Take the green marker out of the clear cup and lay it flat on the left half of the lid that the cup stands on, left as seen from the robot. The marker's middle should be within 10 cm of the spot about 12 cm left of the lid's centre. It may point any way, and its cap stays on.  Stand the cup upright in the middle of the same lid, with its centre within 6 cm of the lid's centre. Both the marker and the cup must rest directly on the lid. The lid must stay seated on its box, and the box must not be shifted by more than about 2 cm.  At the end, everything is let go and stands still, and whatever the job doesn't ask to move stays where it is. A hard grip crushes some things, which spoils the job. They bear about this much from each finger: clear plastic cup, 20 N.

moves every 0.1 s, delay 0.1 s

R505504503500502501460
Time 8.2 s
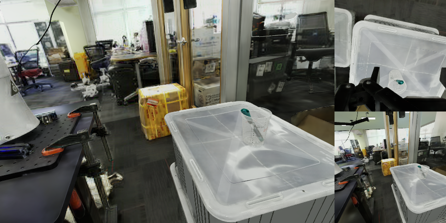C523 R506492351505599509462494592088e391383348

R510508505500504501460
R521516511500508502460
R532522517499511503460
R537524520499512503464
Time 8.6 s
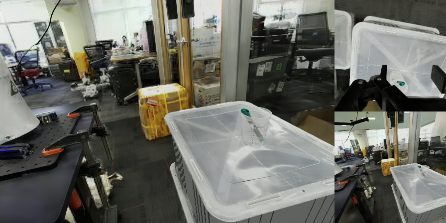C523 R508494351504600509465493593064e394383349

R542527522499513504473
R545529521499514504482
R547529521499514504491
R537521515500511502500
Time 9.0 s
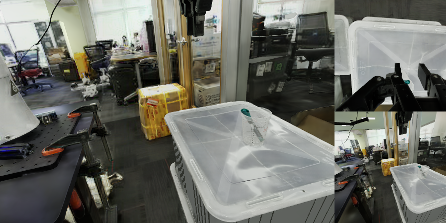C523 R516502357501600507476493597032e407385353

R537522516500511502500
R538522517500512502500
R542524520499514503500
R545527522499515503500
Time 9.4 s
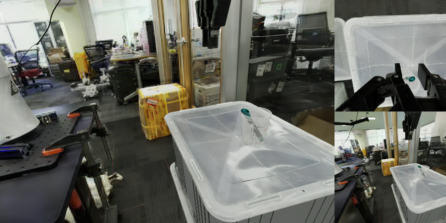C523 R525509361498600507486493599031e419389357

R546530524499515504500
R546531523499515505500
R535523517500511504500
R534522517500511504500
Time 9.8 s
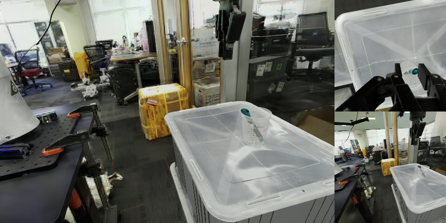C523 R536517367497600506499494600031e431396361

R534521518500512505500
R537523521500514506500
R529517517500511505500
R531521518500511505500
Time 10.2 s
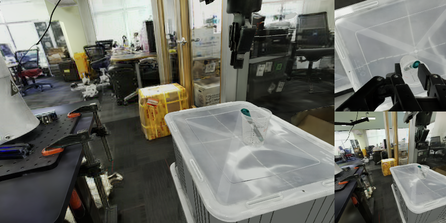C523 R544524371495600506510495599031e441403364

R533523519500512505500
R537525521500514506500
R529520517500511505500
R530523518500511505500
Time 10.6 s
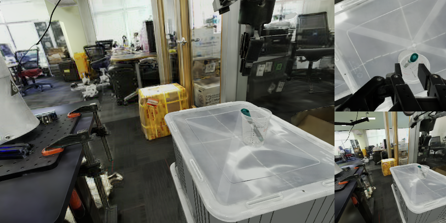C523 R552530375492599506521496598031e449412367

R531526519500512505500
R533528520500514505500
R527523517500511504500
R521525514500510504500
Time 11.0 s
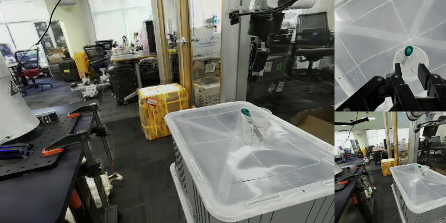C523 R559537379489599507531497595031e456422369

R515524511500510504500
R512523510500510504500
R510520508501509504500
R509517507501508504500
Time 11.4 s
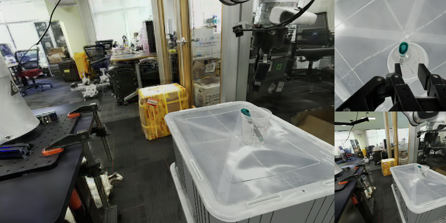C523 R563545382488599507539499592031e460431370

R507512505501506503500
R506509504501506503500
R503508503501505503500
R502507503501505503500
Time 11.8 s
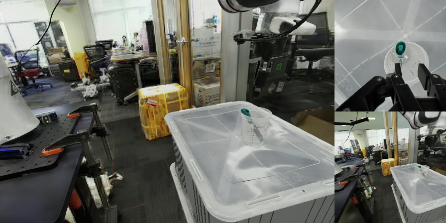C523 R564550383487599507543500590031e462437371

R501507502501505503500
R500506502501504503500
R501504502501504502500
R501501501501503502500
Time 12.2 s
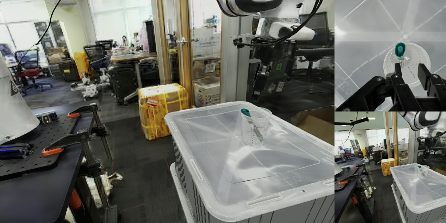C523 R564553384486599507545500589031e463439371

R501499501501503502500
R502498501501502502500
R501498501501502502500
R501498501501502502500
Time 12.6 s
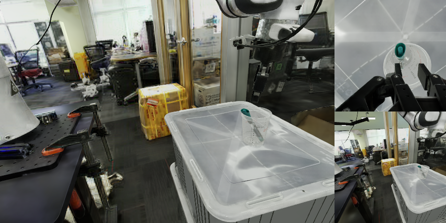C523 R564553384485599507546500589031e463440371

R501498501
hold
hold
hold
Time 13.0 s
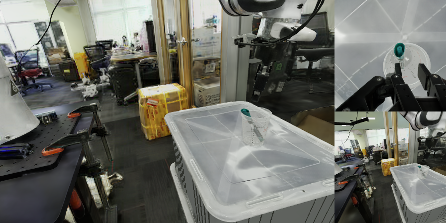C523 R564553384484598508547500588031e464441371

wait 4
R499501500500498500500
R499502500500496500500
R498506500500489500500
R498510499500483500500
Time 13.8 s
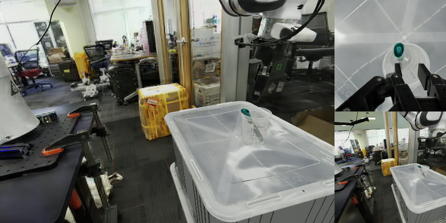C523 R564553384484598508546500589031e464441371

R498516497500477500500
R498520495499473499500
R498526495499478499500
R498528495499484499500
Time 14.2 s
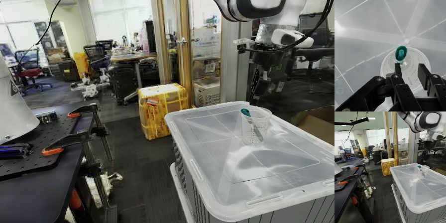C523 R563557385482598506530500595031e465444371

R500527496499490498500
R503524496499493498500
R504521497499494497500
R505516497499495497500
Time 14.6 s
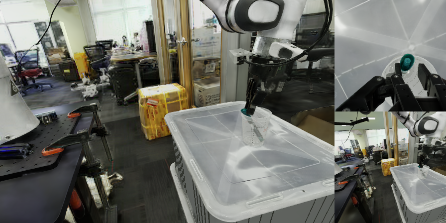C523 R560564385480598505523500597031e465447371

R506514497499495496500
R506512497499496496500
R506512496499496496500
R505511496499496497500
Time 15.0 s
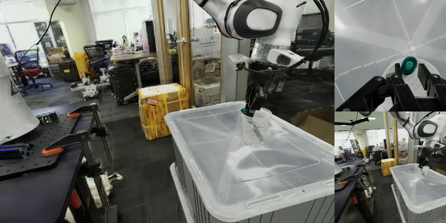C523 R560568385480598504522500598031e466450371

R505510497500496497500
R505510497500496497500
R506508497500496497500
R506506497499496497500
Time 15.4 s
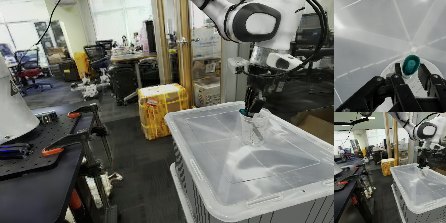C523 R560570385480598505522500598031e466451371

R506504497499496496500
R506503497499496496500
R506502497499496497500
R505502497499496497500
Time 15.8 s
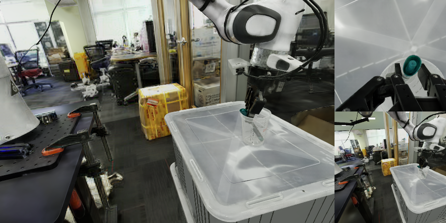C523 R560571385480598505522500598031e466451371

R503502497499497498500
R502502498
R500501498
hold
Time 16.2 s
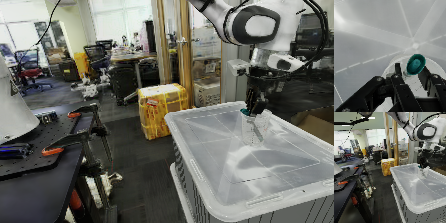C523 R562571384482598503519500598031e466452371

hold
hold
hold
hold
R499499500500500500469
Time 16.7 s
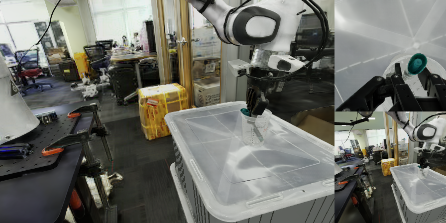C523 R562572384482598503518500598031e466452371

R499499500500500500469
R499499500500500500471
R499499500500500500481
R499499500500500500482
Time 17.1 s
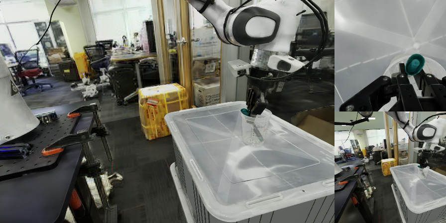C523 R562572384482598503518500598018e466452371

R499499500500500500482
R499499500500500500482
hold
hold
hold
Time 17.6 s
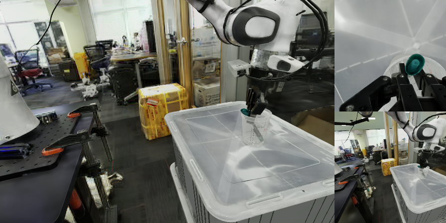C523 R561572384482598503519500598018e466451371

hold
R499495501
R499491501
R496478502
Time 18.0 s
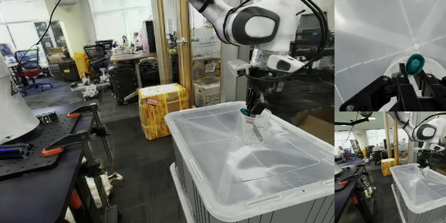C523 R561571384482598503519500598018e466450371

R493467502499501498490
R486455504497503494490
R479446507494506489490
R474448509492509485490
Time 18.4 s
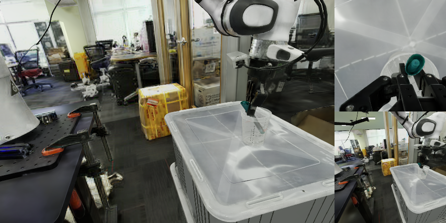C523 R561564385487599504519499598018e464442372

R469451510489511483490
R468459510489512483490
R470465508490513483490
R477474504492512486490
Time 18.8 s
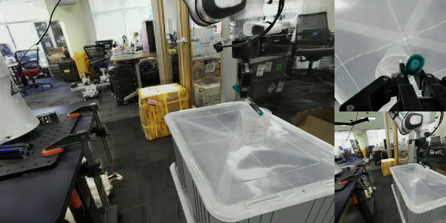C523 R557550390504600496526503597018e454424379

R483481499494510489490
R491487494496507493490
R498491492497505496490
R503494491498504497490
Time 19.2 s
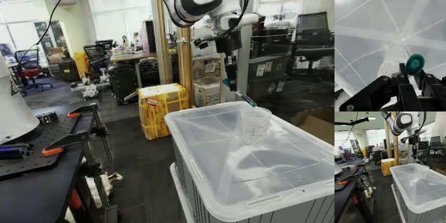C523 R550546393513599490532505595018e446416384

R505495493498504498490
R506495495499504498490
R506495496499504498490
R506496498499503498490
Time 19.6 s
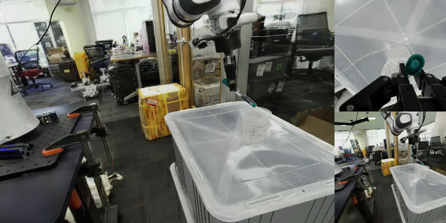C523 R550545391514599490534505594018e445415384

R504497499
R503499500
R502500501
R502500500
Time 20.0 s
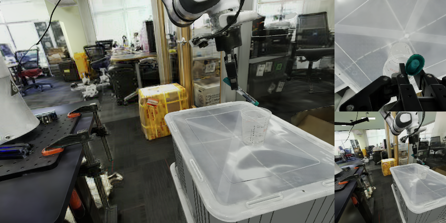C523 R551544391515598488536506593018e444415385

R502501500
R502501500
R502501500
R502501500
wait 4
R500503504499501499490
R499505509498502497490
R496509522495505491490
R493513534493507486490
R488517542491509482490
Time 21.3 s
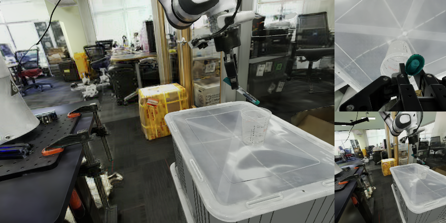C523 R552545394519597486539506592018e443416388

R485519546491510480490
R488515533493508484490
R491514529493508484490
R494513526492509483490
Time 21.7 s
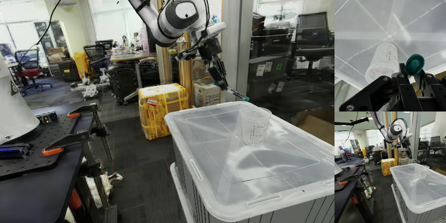C523 R548550408533591476547506588018e435422405

R497510518493508486490
R496515523493507485490
R497520528492508484490
R500520525493507484490
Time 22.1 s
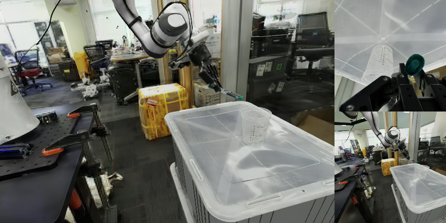C523 R545553416543584467555505584018e426431417

R500528524493507485490
R500534521493507487490
R501535517494507489490
R502540511495506492490
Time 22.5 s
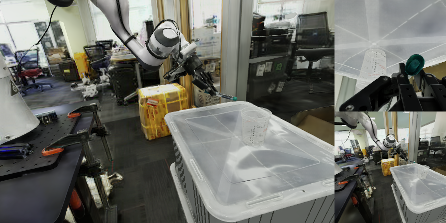C523 R543561425553575460559501581018e418445427

R503544507496506494490
R504540502497505496490
R504539500498504497490
R503535499499504498490
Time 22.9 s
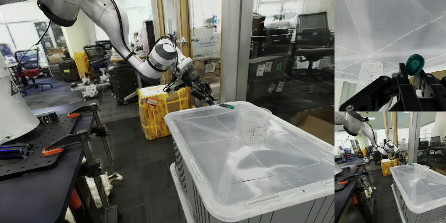C523 R543573429556570457561500579018e415460430

R503531498499504499490
R502527498500504500490
R502522497500504501490
R502519496500504501490
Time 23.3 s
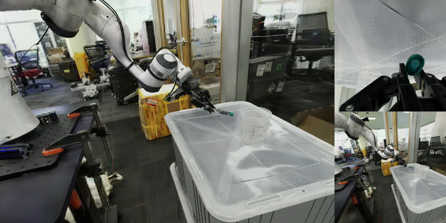C523 R543581430558568456561499579018e416468430

R502516495500504502490
R501515495501504502490e514504494
R501514495501504502490e514502494
R500513495501504502490
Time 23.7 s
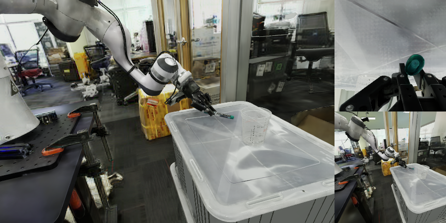C523 R543585430559567455561499579018e416472430

R499512495501504503490
R498512495501504503490
R498510495500503503490
R498508495500503502490
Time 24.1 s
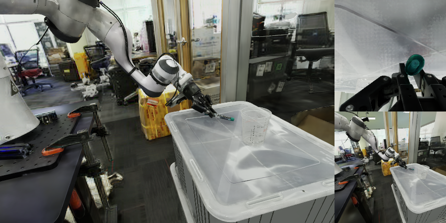C523 R544587430559568455561499579018e418473429

R498507495500503502490
R498506494500504502490e509495496
R498505494500504503490e509495497
R498505494500504503490
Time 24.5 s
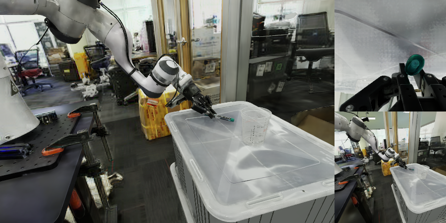C523 R544588430559567455561499579018e418474429

R498503496501503503490
R498501498501502502490
R497500500
R496499500
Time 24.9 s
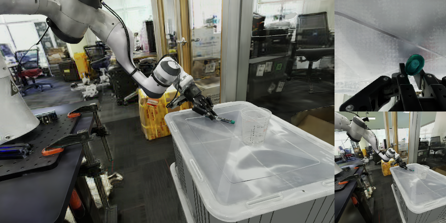C523 R544589429557568454563499577018e420474428

R497498501
R498498500
R498499499
R499499498
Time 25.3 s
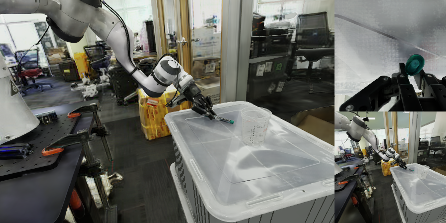C523 R544589430556569454564499577018e420473428

R499500497
R499500497
R499500498
hold
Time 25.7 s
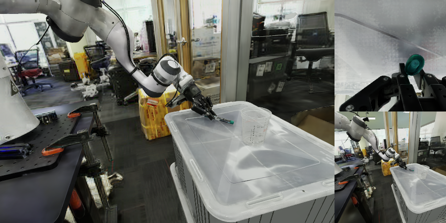C523 R543589429556569454564500577018e420473428

hold
hold
hold
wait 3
R500499501500499500540
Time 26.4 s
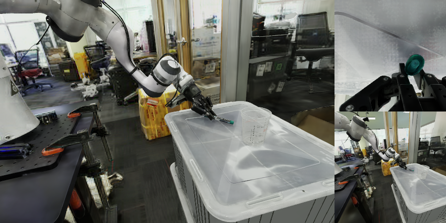C523 R543589429556569453564500577018e420472428

R500498501500499500540
R500488501500499500540
R500479501500500499540
R503466489498500497540
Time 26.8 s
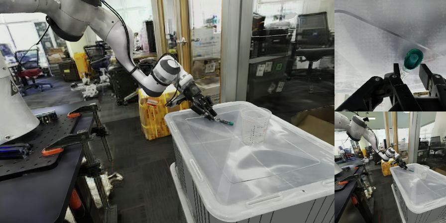C523 R543588429556569454564500577040e420471428

R506456477496500495540e488473506
R509462462495500493536e487484506
R510474453494500492527
R511485450494500490519
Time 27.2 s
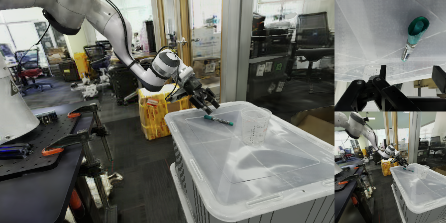C523 R545578423557566451564502577075e418466429

R509492463496500491510
R511493468496500490500
R513493473496499490500
R514493475496499490500
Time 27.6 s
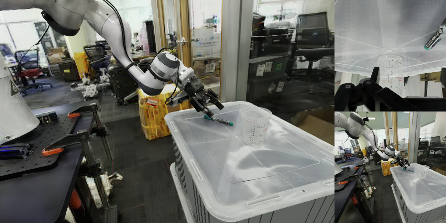C523 R545577410559561448564503576089e416467430

R515493478496499490500e496518500
R515493482497499491500e498516500
R514493487498499491500
R514493490499499492500
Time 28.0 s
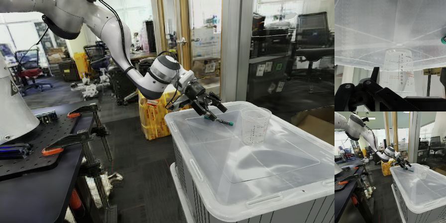C523 R546576403562557445564503576089e416469430

R514494491499499492500
R513494492498498493500
R513494493498498493500e500511499
R513494494498498493500e500510499
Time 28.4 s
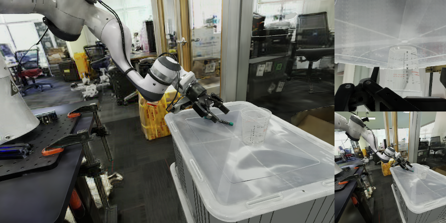C523 R547576399563555445565503576089e416470430

R512493497499499493500
R512494499501499494500
R512495501501499495500
R512495501501499495500
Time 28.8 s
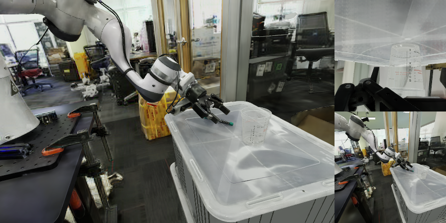C523 R547576398564553444564503577089e416471430

R512495501501499495500
R512495501501499495500
R511496501500499496500
R508498502500499497500
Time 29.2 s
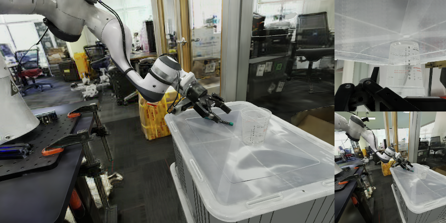C523 R549575397565552445564501577089e416471430

R505500503
R502501503
R501501502
hold
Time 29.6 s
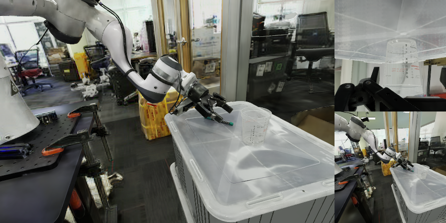C523 R550575398567551445564500577089e416473430

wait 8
R502502497
R505504494
R513510487
R522515479
